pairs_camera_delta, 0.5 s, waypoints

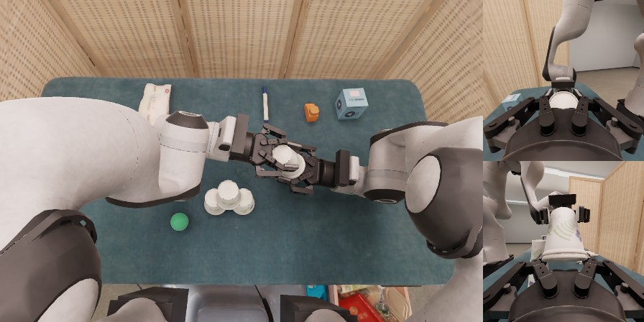R 108 10 738, -98 -20 -9, 16 -93 33, 70. L 127 -11 663, 98 19 9, -16 94 -30, 45. Camera 835, 2 -36 -93

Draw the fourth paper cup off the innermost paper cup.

R: position x=+1 y=+2 z=+4 rotation rx=+0.0 ry=+0.1 rz=+0.1 grip=+7 | L: position x=+0 y=+0 z=+0
